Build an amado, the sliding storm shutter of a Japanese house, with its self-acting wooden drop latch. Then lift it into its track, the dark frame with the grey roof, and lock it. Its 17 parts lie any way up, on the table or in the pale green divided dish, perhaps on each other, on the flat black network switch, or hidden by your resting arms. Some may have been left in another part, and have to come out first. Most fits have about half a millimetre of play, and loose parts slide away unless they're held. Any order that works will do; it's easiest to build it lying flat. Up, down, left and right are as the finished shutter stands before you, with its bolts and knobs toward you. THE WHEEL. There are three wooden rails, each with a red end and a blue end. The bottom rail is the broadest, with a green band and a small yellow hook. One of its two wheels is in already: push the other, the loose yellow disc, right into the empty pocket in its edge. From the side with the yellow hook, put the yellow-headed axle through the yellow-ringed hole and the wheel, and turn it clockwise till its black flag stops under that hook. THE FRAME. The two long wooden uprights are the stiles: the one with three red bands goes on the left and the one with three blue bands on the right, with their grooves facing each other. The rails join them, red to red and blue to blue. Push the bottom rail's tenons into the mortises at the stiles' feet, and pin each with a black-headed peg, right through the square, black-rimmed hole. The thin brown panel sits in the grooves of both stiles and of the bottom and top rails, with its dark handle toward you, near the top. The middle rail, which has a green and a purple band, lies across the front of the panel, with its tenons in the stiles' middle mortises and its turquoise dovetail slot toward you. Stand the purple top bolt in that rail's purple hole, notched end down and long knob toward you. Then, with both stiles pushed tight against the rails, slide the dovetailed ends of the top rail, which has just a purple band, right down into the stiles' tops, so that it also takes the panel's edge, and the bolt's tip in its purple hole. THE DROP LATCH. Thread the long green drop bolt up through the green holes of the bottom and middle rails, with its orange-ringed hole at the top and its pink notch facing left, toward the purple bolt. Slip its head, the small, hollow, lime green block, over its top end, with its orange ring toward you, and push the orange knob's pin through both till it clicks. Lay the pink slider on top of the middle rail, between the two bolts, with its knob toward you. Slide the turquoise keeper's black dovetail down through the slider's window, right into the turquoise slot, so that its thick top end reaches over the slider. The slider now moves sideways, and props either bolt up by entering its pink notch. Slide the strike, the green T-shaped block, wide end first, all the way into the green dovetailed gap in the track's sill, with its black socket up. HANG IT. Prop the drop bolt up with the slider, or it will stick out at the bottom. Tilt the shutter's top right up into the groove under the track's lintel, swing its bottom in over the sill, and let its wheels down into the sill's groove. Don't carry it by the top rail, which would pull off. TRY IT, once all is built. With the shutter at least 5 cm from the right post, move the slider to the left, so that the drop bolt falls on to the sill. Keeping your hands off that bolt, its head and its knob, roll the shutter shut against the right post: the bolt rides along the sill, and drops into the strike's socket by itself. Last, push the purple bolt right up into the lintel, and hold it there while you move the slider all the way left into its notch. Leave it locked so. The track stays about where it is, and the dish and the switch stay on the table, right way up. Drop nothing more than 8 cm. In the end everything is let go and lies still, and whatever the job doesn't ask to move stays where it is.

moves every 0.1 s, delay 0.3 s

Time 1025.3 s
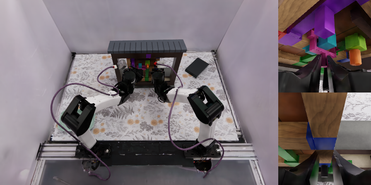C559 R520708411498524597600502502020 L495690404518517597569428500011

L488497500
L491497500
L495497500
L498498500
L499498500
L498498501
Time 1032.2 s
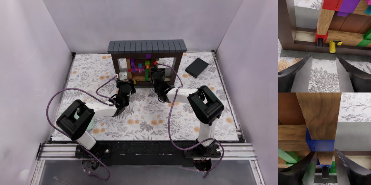C559 R520708411497523597600503502030 L477713394501524597599489501040

R506476475 L496482508507497501500
R512479473497500497500 L496485507505497500500
R517488475495501496500 L496487506504497500500
R523502477491501494500 L497490505503498500500
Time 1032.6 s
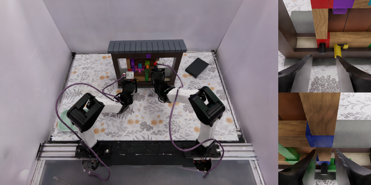C559 R520706409497525597600502502030 L479713398500521598600498500040

R526511476489501493500 L498492504
R527513476488501492500 L498495503
R527510475488500494500 L499498502
R530509474487501495500
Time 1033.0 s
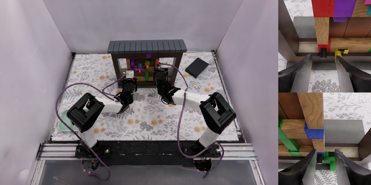C559 R524699402497526596600500503030 L478711399499518598600499501040

R533510472486500495500
R535512468484500495500
R537514464482499495500
R540515460480499496500
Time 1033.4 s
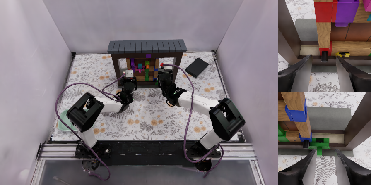C559 R532699395500534594600495502030 L478710400498517599600499502040

R543517456478500496500
R531518466481499497500
R517519476485499498500
R505520486489498498500
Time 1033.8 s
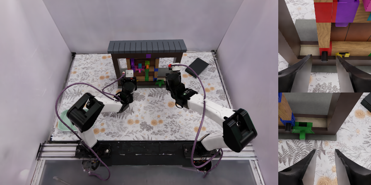C559 R543698387503544590600491501030 L478710400498517599600499502040

R500519491491498499500
R499514494494499500500
R499513495495499500500
R499511497496499500500
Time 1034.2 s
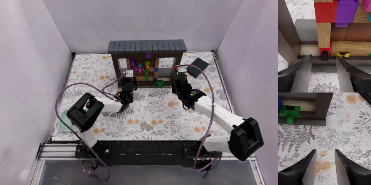C559 R549699381504553585599489502030 L478710400498517599600499502040

R500509498497500500500
R500506500
R501503500
hold
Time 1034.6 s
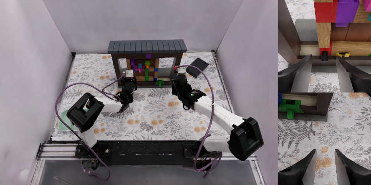C559 R549701380503556583599490503030 L478710400498517599600499502040

hold
hold
hold
hold
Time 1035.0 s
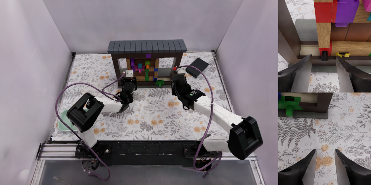C559 R549702379503557582599490503030 L478710400498517599600499502040

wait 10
L500501506
L499503512
L500503512
L499507514
L500510512
L501509513
L501508510
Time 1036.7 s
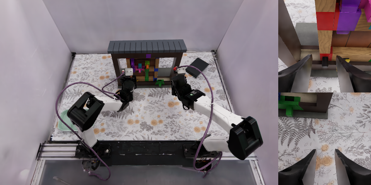C559 R549703379503557582599490503030 L477709403497516599600498503040

L501507509
L501506508
L501506510
L500506512500501501500
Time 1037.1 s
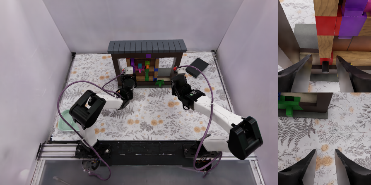C559 R549703379503557582599490503030 L477710406497517599600498503040

L501506510
L500506507
L501505504
L501504502
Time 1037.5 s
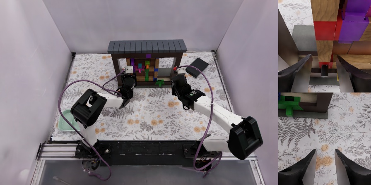C559 R549703379503557582599490503030 L477711408497517598600498503040

L501504502
L500504502
L500503502
L500501502
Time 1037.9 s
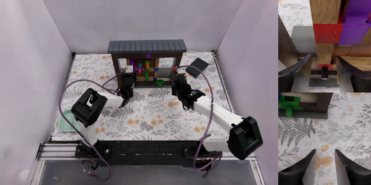C559 R549703379503557582599490503030 L477711409498517598600498503040

L500498502
L500497501
L500497501
hold
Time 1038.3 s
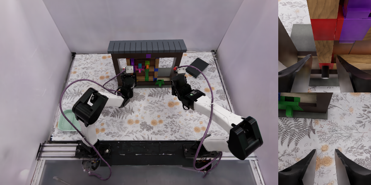C559 R549702379503557582599490503030 L477713409498518598600499502040

hold
hold
L506500500
L511500500
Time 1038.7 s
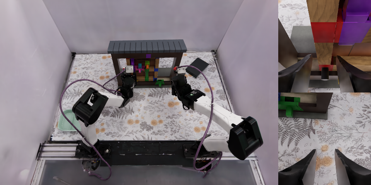C559 R549702379503557582599490503030 L477712410498517599600499502040

L516500500
L519503498
L521505495
L520506494497499501500
L522506494497500501500
L522507494497500501500
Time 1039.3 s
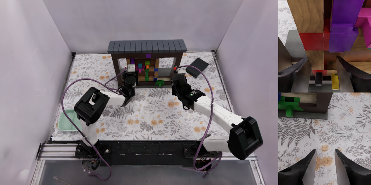C559 R549702379503557582599490503030 L481711411498515599600498502040

L522507495497500501500
L521507495497499501500
L520508494497499501500
L519508494497499500500
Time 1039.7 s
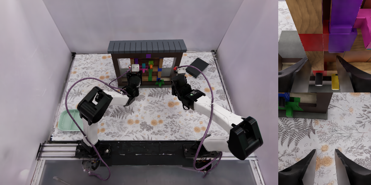C559 R549702379503557582599490503030 L487710411499515599600499501040

L519508494497499500500
L520508494497499500500
L522508493497499500500
L520509493497499501500
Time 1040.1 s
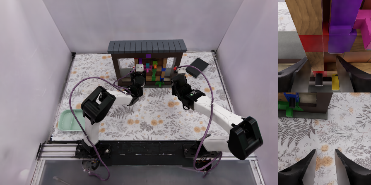C559 R549702379503557582599490503030 L492710412499515599600499501040

L515509493496499501500
L512509493496499501500
L511509493496500501500
L510509493497500501500
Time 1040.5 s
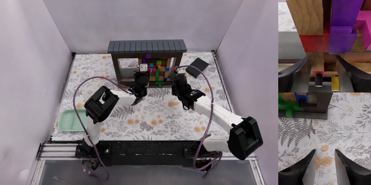C559 R549702379503557582599490503030 L498710412499514599600499502040

L511509493
L511509493
L512509493497500500500
L513509493497500500500
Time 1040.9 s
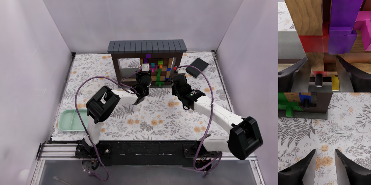C559 R549702379503557582599490503030 L500710412498515599600499502040

L511509493497500501500
L507509493497500501500
L505509493497500501500
L504509493497500501500
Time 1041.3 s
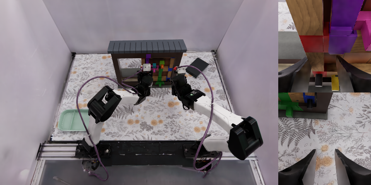C559 R549702379503557582599490503030 L502710412498515599600499502040

L504509493497500501500
L504509493497500501500
L503508493497500501500
L503507495497500501500
L503506496
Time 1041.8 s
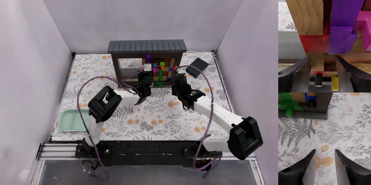C559 R549702379503557582599490503030 L503710412498515599600499502040

L502504498
L501502499
hold
hold
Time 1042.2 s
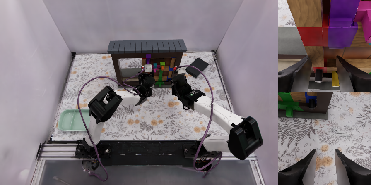C559 R549702379503557582599490503030 L503712410497517598600499503040

hold
L496500500
L492499499
L491498491
L491497483
L491495480
L493485481503500498500
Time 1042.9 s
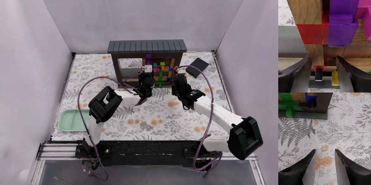C559 R549702379503557582599490503030 L503713410497518598600500503040

L493478485504499497500
L490479488504497497500
L489481489504496497500
L488484490503496497500
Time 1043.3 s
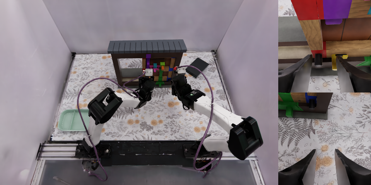C559 R549702379503557582599490503030 L504716404500521598600503499040

L487485489503495498500
L486485490503495498500
L486485492503495498500
L485487495503495498500
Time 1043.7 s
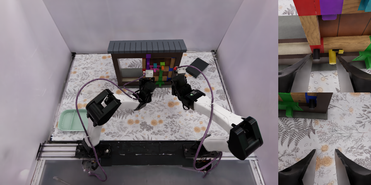C559 R549702379503557582599490503030 L504714401502520598600502498040

L485488498503495498500
L485488499503495499500
L486488499503496499500
L486488499503496499500
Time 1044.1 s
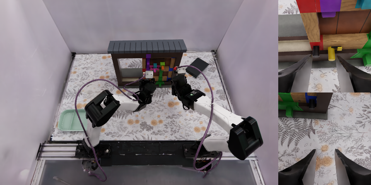C559 R549702379503557582599490503030 L505713399502520598600501498040

L488488499503496498500
L492489501503497498500
L496493502502498499500
L498499501
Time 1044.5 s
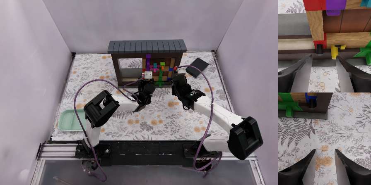C559 R549702379503557582599490503030 L503713398500520598600501499040

L499502501
L500503501
L500503501
L500503501
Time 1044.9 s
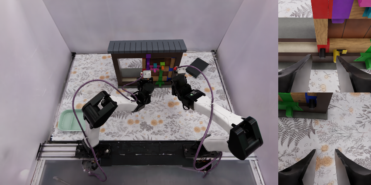C559 R549702379503557582599490503030 L502709398499517599600499502040

L500503501
L500503501
L500503501
L500503500
L500503500
L500503500
L500502500
L500502500
L501502500
L501502500
L501502500
L501502500
L493488490496501500500
L486475479493502500500
L482455473489502500500
L482436470488502498500
R486495506511503507500 L492432479486502498500
R472491511522506514500 L502437489483502500500
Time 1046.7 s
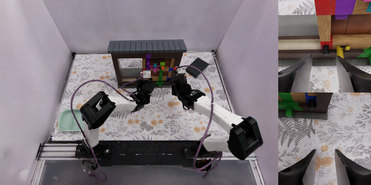C559 R549702379503557582599490503030 L499708396499521598600502501040

R461486515531508522500 L509453498481501502500
R453479519536510529500 L510467502480500504500
R454471524537512535500 L510485506481500506500
R455470526537513539500 L511495507482500507500
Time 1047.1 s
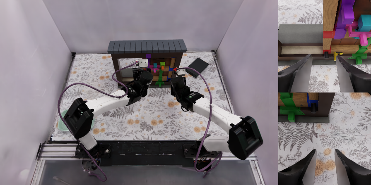C559 R546703380503550587600494500030 L499683393502528596600496499040

R456470523535512542500 L511495507484500506500
R457468521534511544500 L512488509486499503500
R459466519532510547500 L506490504490499502500
R460465516530509549500 L498497497492499502500
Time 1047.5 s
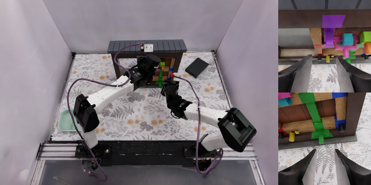C559 R533701385501522598598520495030 L505672398502540592600498499040

R472465511524506539500 L492506491493499503500
R482466506517503528500 L494504492496499501500
R494473501511501517500 L496498496
R496482500506500510500 L498496498
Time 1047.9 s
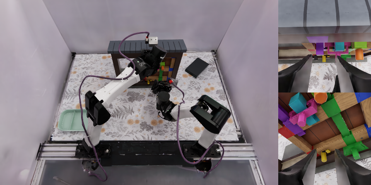C559 R521700390507498600584554495030 L508669401501547588600500499040

R493490501504498506500 L498496498
R492494501502498503500 L498495499
R492496501501498502500 L499494499
R493501500 L499494500
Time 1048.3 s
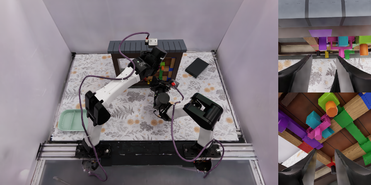C559 R520694391512488599573568499030 L507671400500550587600501499040

R495504499 L499493500
R496506500499498498500 L500494500
R498506500499499497500 L500494500
R498506500499499497500 L499495500
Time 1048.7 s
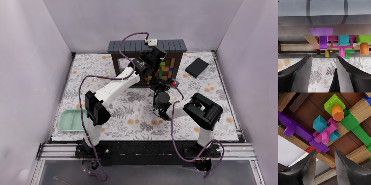C559 R518691392513486598570571501030 L507671399499550587600501500040

R499504500 L499497499
R499502500 L499497499
L499497499
L500497499
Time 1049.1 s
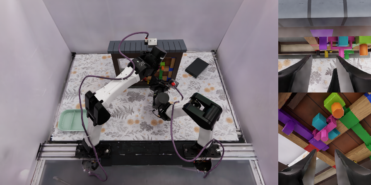C559 R518692391512487598571571501030 L507671399500550587600500500040

hold
hold
hold
hold
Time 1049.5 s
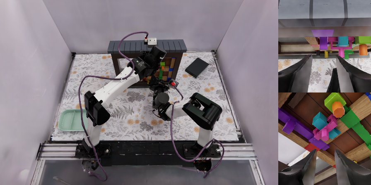C559 R518692391511487598571570501030 L507670399500549587600500500040

hold
L500508505
L500513509
L500517511
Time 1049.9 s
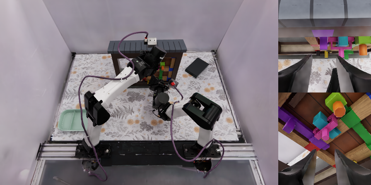C559 R517692391511487599572570502030 L507670399500549587600500500040

L500517510
L501516510
L503514509
L503516509
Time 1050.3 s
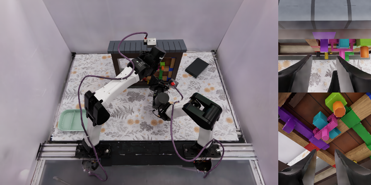C559 R517692391511487599572570501030 L506672401499549587600499501040

L502517508
L502518508
L502519508
L502517507
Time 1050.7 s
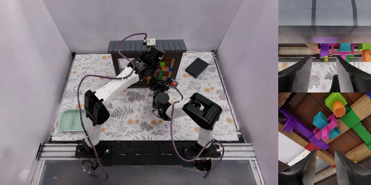C559 R517692391511487599572570501030 L506673403499548587600498502040

L502516506
L502514504
L502513504
L502513503498501502500
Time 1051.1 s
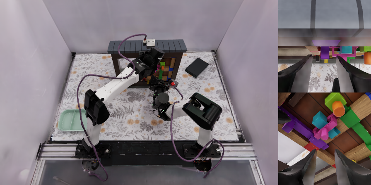C559 R518692391511487599572570501030 L506675404500548588600498502040

L502513503498501502500
L502512503498501502500
L502512502
L502511502
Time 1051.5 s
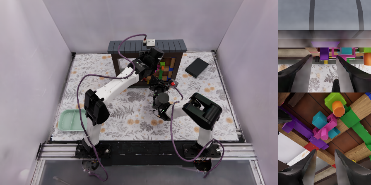C559 R518692391511487599572570501030 L506675404500548588600498501040

L502509502
L501507501
L501504501
hold
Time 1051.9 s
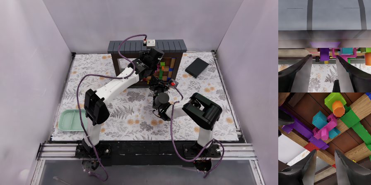C559 R518692391511487599572570501030 L507677405500549587600499500040

hold
hold
hold
hold
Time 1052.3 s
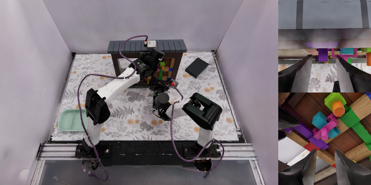C559 R518692391511487599572569501030 L507679405500550587600500500040

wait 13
L499500499
L499499499500499502500
hold
hold
L499501499500499502460
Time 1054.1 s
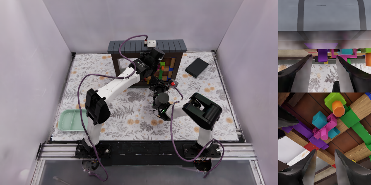C559 R518692391511487599572569501030 L507678405500549587600499500040

L499501498500499501460
L500501499500500501474
L500500499500500501488
L500500499500500501488
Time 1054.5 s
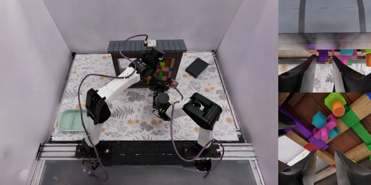C559 R518692391511487599572569501030 L507678405499550587600500501013

L500500499500500500488
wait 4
L500497500
L500495500
L500492500
L501489499
L500487499
L500484499501499498490
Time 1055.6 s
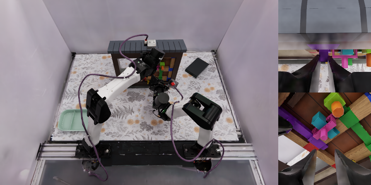C559 R518692391511487599572569501030 L506678405499550587600501501013

L500482498
L500481498502500497490
L501485498
L502491498
